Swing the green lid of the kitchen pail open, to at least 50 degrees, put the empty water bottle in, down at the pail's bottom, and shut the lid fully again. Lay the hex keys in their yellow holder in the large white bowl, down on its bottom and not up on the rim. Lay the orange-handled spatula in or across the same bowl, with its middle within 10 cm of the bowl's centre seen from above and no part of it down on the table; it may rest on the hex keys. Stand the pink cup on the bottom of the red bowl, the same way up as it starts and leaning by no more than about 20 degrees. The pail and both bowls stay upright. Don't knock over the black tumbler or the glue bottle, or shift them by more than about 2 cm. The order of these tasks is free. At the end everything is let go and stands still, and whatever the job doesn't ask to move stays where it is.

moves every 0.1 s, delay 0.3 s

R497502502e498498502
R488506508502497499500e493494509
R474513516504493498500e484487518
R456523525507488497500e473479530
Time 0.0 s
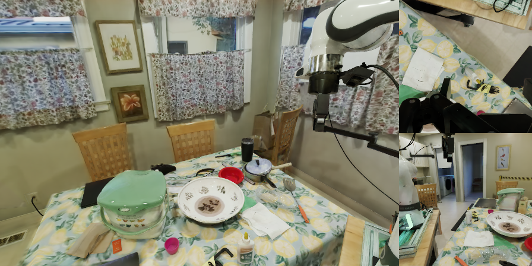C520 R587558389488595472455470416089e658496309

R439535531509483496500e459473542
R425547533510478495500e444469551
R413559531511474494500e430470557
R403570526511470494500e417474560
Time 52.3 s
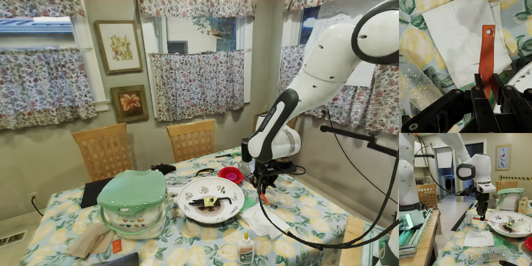C520 R557641428497600501402497482018e595492355

R461508510500499497490
R459508510500499496490
R453508510499499496490
R462508509499500496490
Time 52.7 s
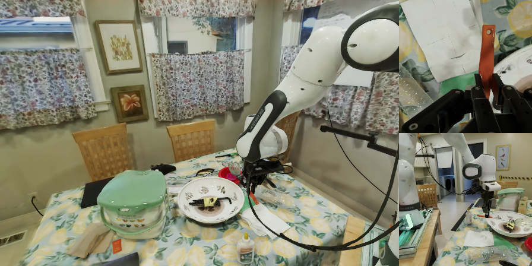C520 R546640429497600501403497478018e589494356

R460509510499499496490
R458509510500499497490
R452509511500499497490
R462509509500500497490
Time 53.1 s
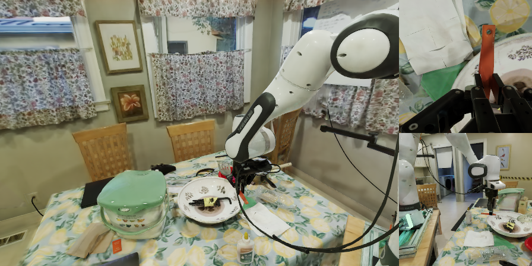C520 R536640430497600500403497475018e584497356

R460514509499500496490
R459519509499499496490
R456521509499499496490
R459533509500499497490
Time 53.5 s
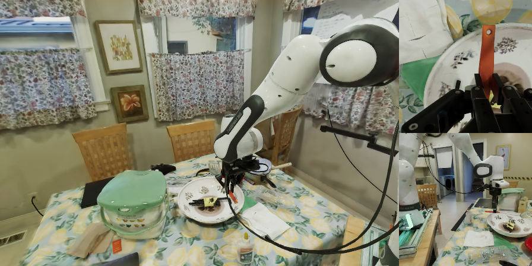C520 R523640431497600501404497471018e578501357

R466541508500500497490
R474546508500501496490
R483545509500501497490
R488540510500502497490
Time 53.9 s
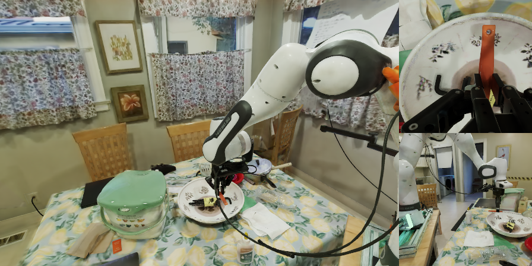C520 R512644432497600500405497468018e572506359

R492534510
R493529510
R493524509
R493522508
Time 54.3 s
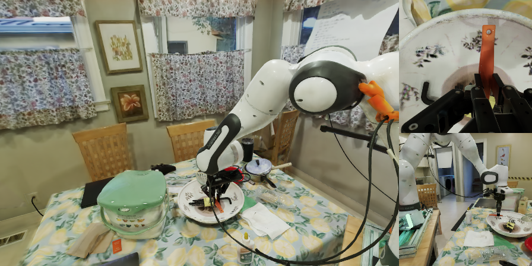C520 R510654432500600499405500468018e566513361

R493521507
R494520507
R494519506
R494519506
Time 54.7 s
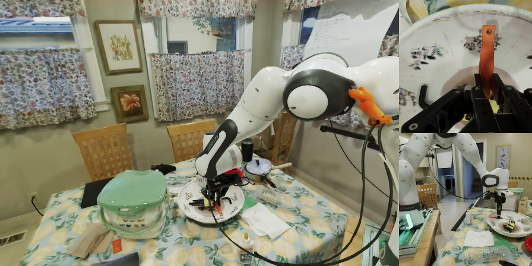C520 R509658432500600499405500468018e564516363

R495517506
R495516506
R495514506
R495513506
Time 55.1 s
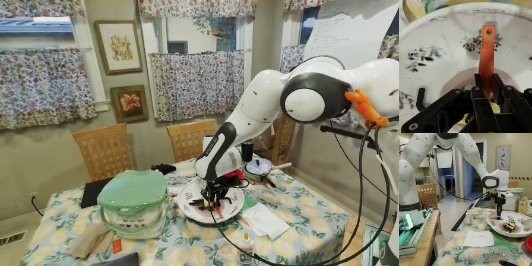C520 R509660432500600499405500469018e563517363

R495512506
R495512506
R496512505
R497509504
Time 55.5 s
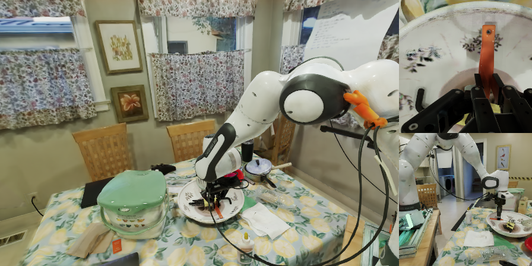C520 R509661432500600499405500469018e563518364

R499506502
R499502501
hold
R500498499
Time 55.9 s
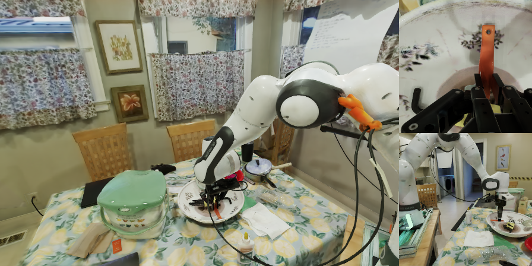C520 R508664434501600500405500468018e562520364

R501497499
R501497499
R501497499
R501497498
R501497498
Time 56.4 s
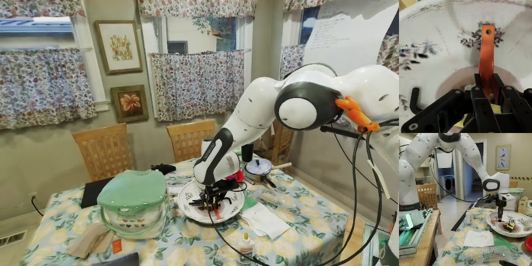C520 R508664434501600500405501469018e561521365

R501497498
R501497498
R501497498
R501497498
R501498498
R502498498
R502499498
R502500498
R503500498
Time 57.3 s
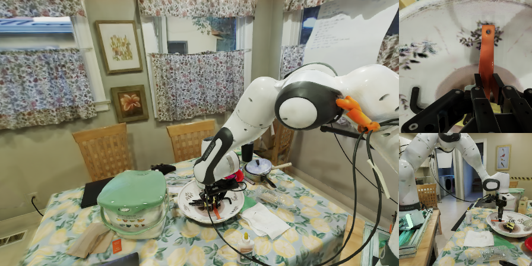C520 R507664434500600500405500469018e561521365

R502500498
R502500498500499500527
R501499499500499500527
R500499499500499500527
R500499500500499500518
R501490500500499500509
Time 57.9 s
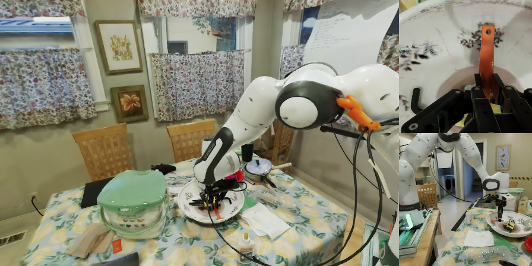C520 R508664434500600500405500469022e561521365

R501480500
R499459497
R498442495
R492431486501500499500
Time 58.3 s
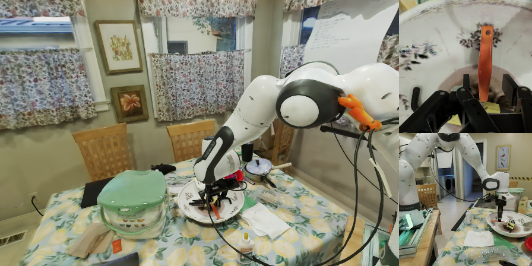C520 R507662434499600500405499469045e563518364

R487427477502500499500
R483442469505500500493
R480458465508500501493
R480472464509500502495
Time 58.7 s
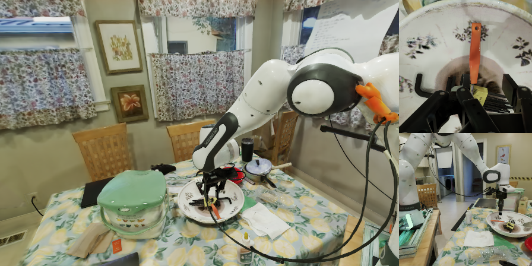C520 R504644432499600500405499468045e567511359

R487485476508501501500
R484490479511500503490
R481491481513500504490
R475490476515500505492
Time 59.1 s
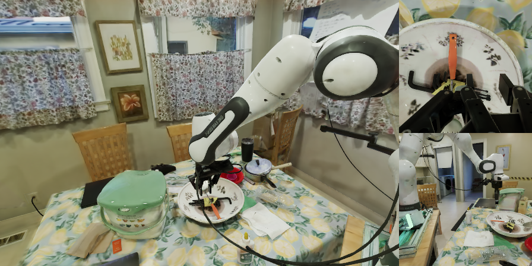C520 R497632420497600505406499467037e572503350

R479491480511500504500
R477490478512500505490
R475489479513500505490
R472488477515500506493
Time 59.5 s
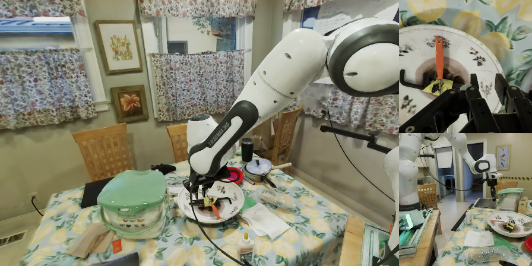C520 R491630412494599516406500466027e573500344

R476491481512500505500
R473492480512499505490
R469492482513499506490
R464492481515499507493
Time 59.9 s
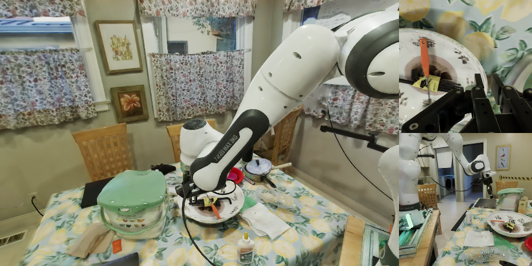C520 R484627403490596526406500465017e573500337

R469495486513499505500
R464498487514499505493
R459498489515499506492
R451496490517498507493
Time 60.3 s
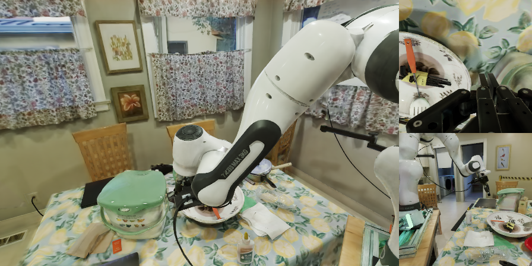C520 R477625394486593534407499464007e572500329

R455496494515498506500
R450496495516498506500
R446496496516498506500
R440495495518497507500
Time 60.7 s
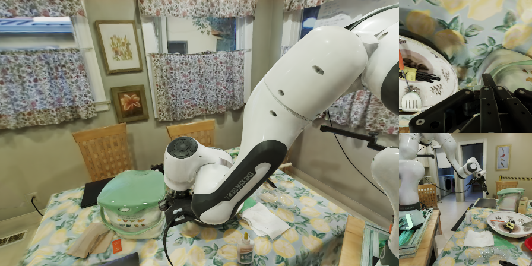C520 R470625388482589543407499463000e569504320

R448496497515497506500
R445498497516497506500
R442499497516497506500
R439498497517497506500
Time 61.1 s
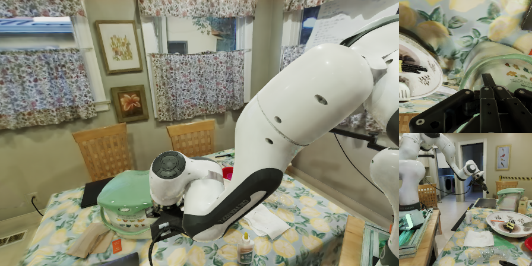C520 R459625384478583551407499463000e564511312

R446498497515497505500
R450499497514498504500
R456499498513498504500
R459498498511498503500
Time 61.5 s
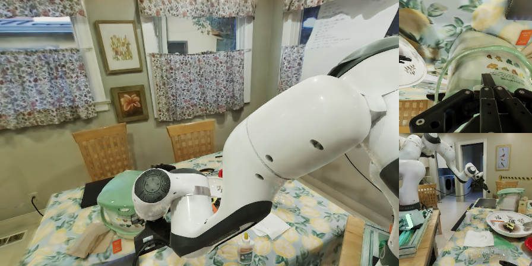C520 R448625382474577559408498461000e559520306

R463498497510498503500
R467498496509498502500
R471498496508499502500
R473498496508499502500
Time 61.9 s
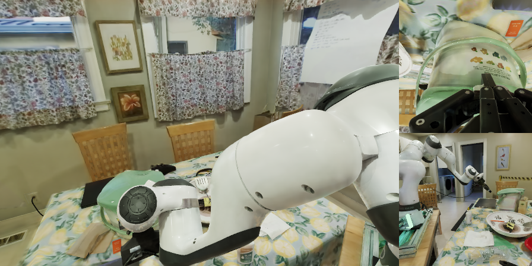C520 R440626382471572564408499460000e555527303

R474498496507499502500
R475499496507498502500
R476499495507498501500
R479499495506499501500
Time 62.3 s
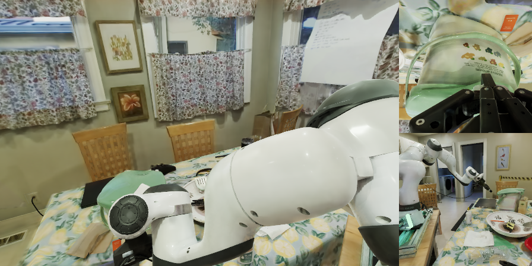C520 R436626382470569566408499460000e553532302

R481499496505499501500
R484499496504499501500
R485499496504498501500
R486499496504498501500
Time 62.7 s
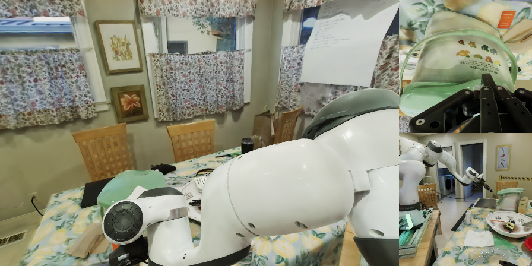C520 R433626382470567568408499460000e552534301

R486499496504498501500
R488500496503499501500
R491500497
R495500498
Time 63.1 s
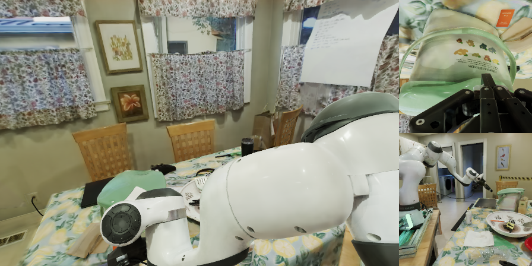C520 R432626381469566569409500459000e552536301

R498499499
hold
R502499500
R503499500
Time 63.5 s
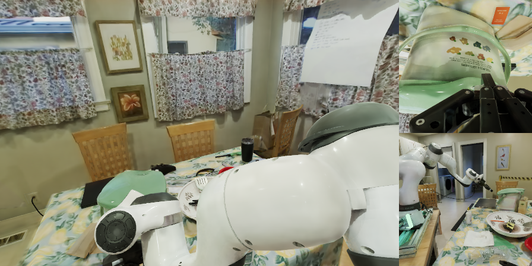C520 R429626381468564570409500459000e551538301

R503500499
R503500499
R503500498
R503500498
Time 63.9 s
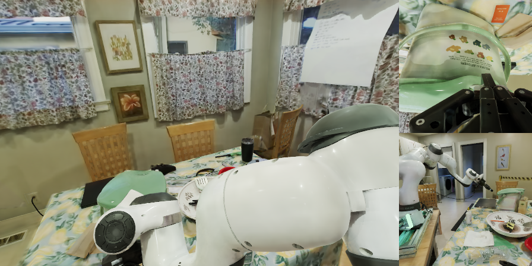C520 R429626381468564570409500459000e551539301

R503500499
R503500499
R503500499
R503500499
R502500499
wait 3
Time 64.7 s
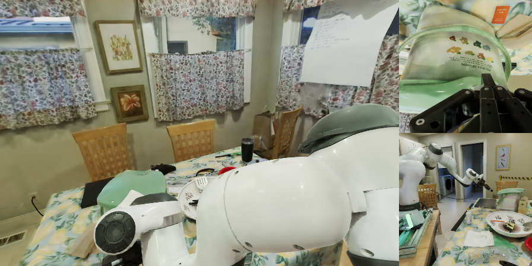C520 R429626381469564570409500459000e551539300

hold
hold
hold
hold
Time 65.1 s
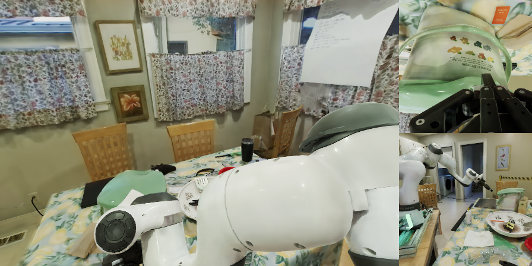C520 R430626381469564570409500460000e551538300

hold
R496508506
R493515511
R488524519
R482532526500500500500
R476535530
R472536531501500501500
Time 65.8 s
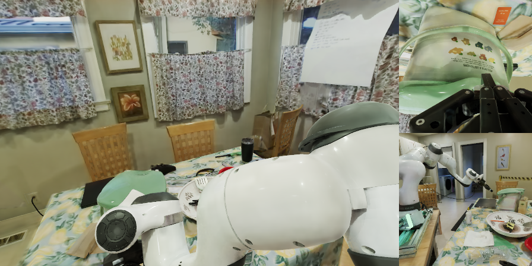C520 R430627382470565570408500460000e550539302

R472530529
R474523527
R477513522
R480505518
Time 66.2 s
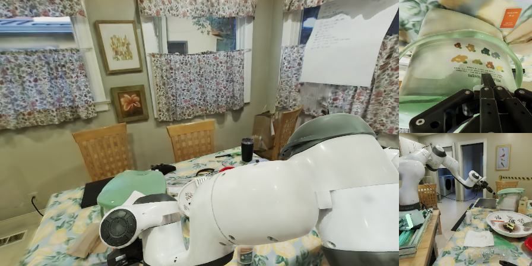C520 R428635390471566570408500462000e546544308

R484496511
R487490505
R490484501
R492477499
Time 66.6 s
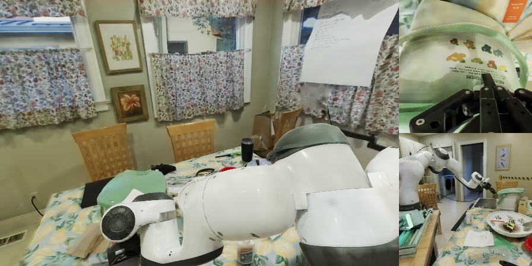C520 R424636396470565570408500461000e544548312

R494468500
R496463501
R498457503
R500454505
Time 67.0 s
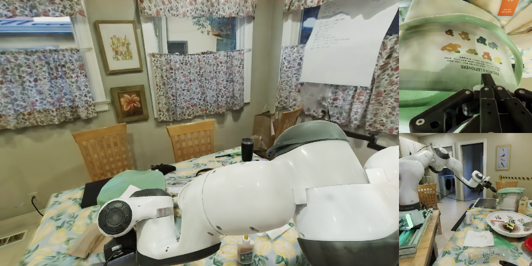C520 R422631395469565570408499460000e544546313

R503450508
R504447509
R506445513
R507444516
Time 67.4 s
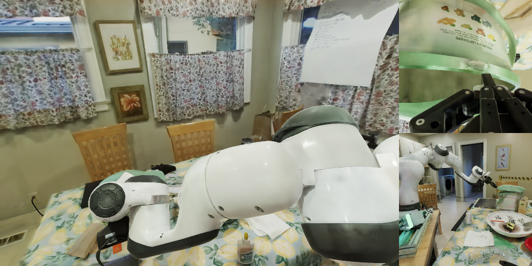C520 R420617396469565570408499460000e546540314

R508444521
R508445525
R507448530
R507450535
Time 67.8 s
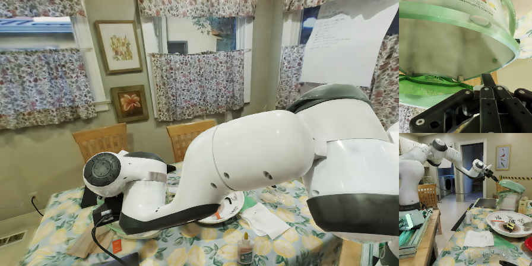C520 R421600400469564570408499461000e549532315

R505454540
R504456542
R502461543
R500465542
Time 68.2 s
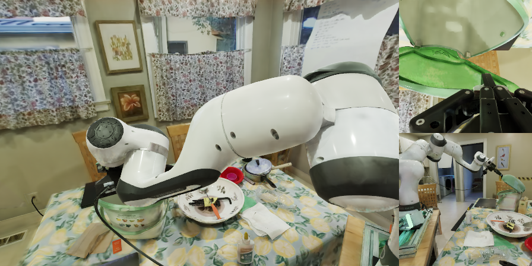C520 R424584409469565570408499461000e552525320

R498472538
R497477536
R496482533
R496485531
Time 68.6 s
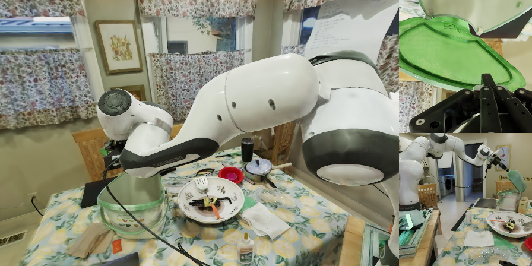C520 R426572422470564570408500461000e553521326

R495488529
R495490527
R495492525
R495493523
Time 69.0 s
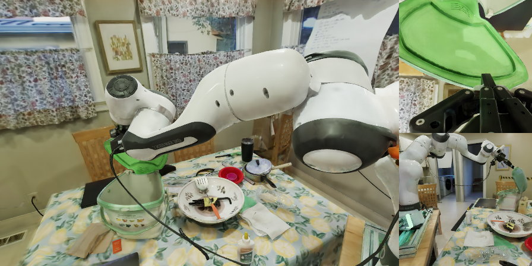C520 R428567432470565570408500461000e553521333

R494497516
R493500509
R497501494
R501501483
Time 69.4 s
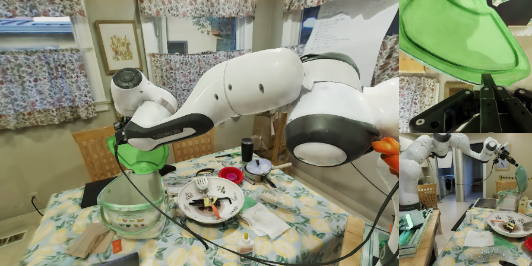C520 R428563439470565570408499461000e553521337

R509499470
R518497462
R525495458
R530495457501502501537
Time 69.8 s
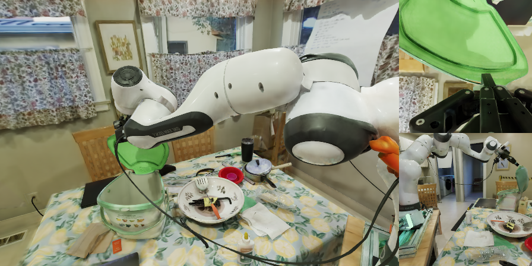C520 R428563436469565569408500460000e554520335

R532497457501502501537
R533500458501501502534
R525501470501501502524
R523502472500500503540
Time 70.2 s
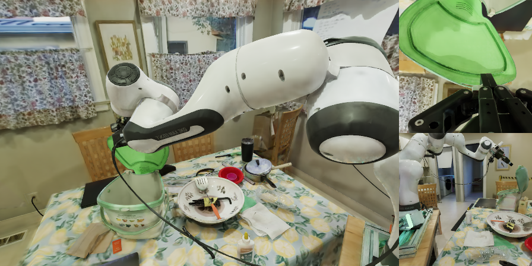C520 R433561423471565570408502460012e558514326

R521500476501500504534
R519498478501500504525
R517498479501500504516
R514497481501500504506
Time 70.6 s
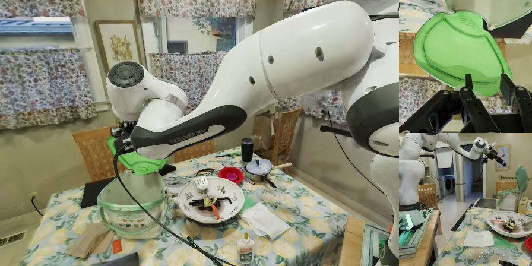C520 R439562413472566570408503460049e565508319

R510496488501500504500
R508496491502500504500
R506495494502500504500
R505494494502500504500
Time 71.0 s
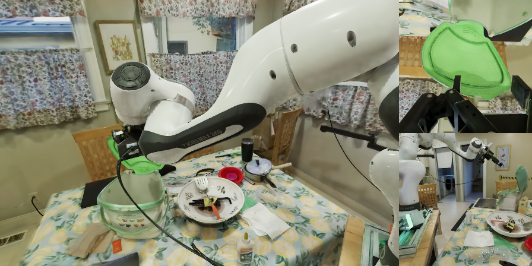C520 R443563406472566569408503460065e569505315

R505494493502500504500
R505493493502500505500
R505493493502500505500
R503493495502500505500
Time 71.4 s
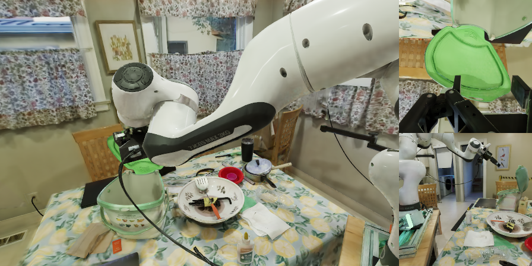C520 R445563404472566569408503460065e571503313

R501493498501500504500
R500493500501500504500
R499492502502500504500
R499493502502500504500
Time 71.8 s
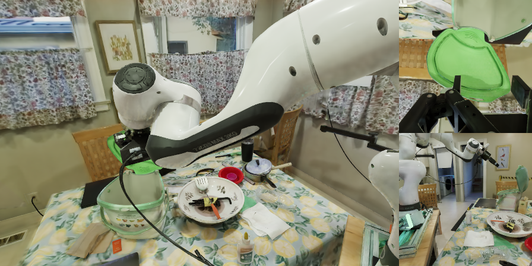C520 R447563402472566570408503461065e573503312

R499493502502500504500
R499494501501500504500
R500496500501500503500
R500497500
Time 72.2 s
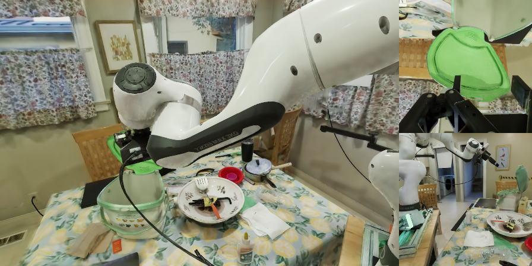C520 R447563402472566570408503461065e573502312

hold
hold
hold
hold
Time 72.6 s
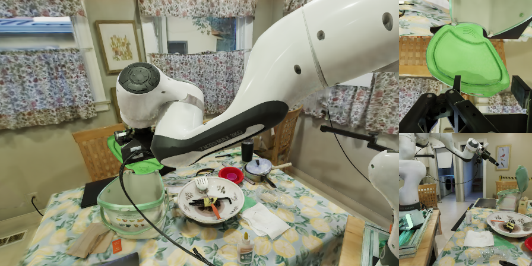C520 R447561402470564570408500461065e574502312

R501502502e499501501
R504508508499500498500e498501504
R510517517498500496500e496501508
R517527527496500493500e494500514
R524538538494500491500e492500521
R530549545492499489500e491500528
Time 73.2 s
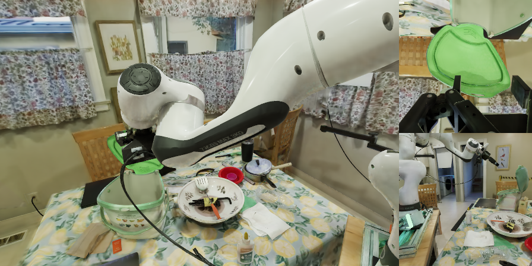C520 R448563403471565571408501461065e574502313

R538557549489498487500e492499533
R546563551487497486500e493498538
R553567551485497486500e496498541
R561569550484496487500e499497545
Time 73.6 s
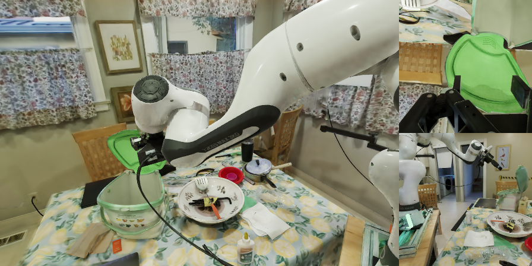C520 R458575417480570569407509464065e572502318

R568570547482496488500e503496547
R574570543481495489500e507495550
R580569538480495490500e511495551
R584566533480494492500e516494552
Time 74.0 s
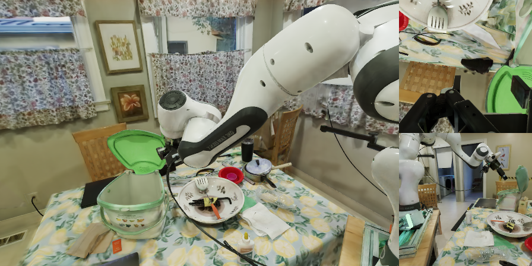C520 R473593432489579561409517462065e570502328

R586563527480494494500e520493551
R588559520480494496500e525493549
R589554514481493498500e529492547
R588548508482493500500e534492544
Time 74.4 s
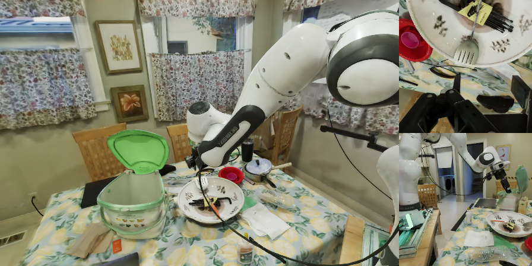C520 R502617447499590544413521455065e573501344

R587542502484493502500e537491540
R586537497485494503500e540491535
R584532492487494504500e542491531
R581527489489494505500e543491526
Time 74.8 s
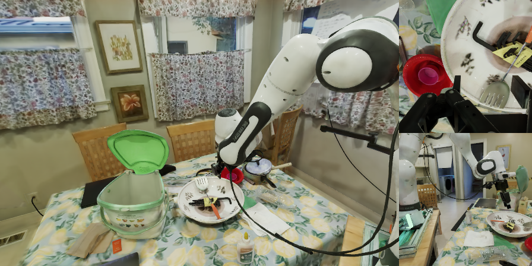C520 R529633452500596528416516447065e580500357

R578523486491494506500e544491521
R575519483492494506500e543491517
R572516481494494505500e542491512
R568513480496494505500e541491508
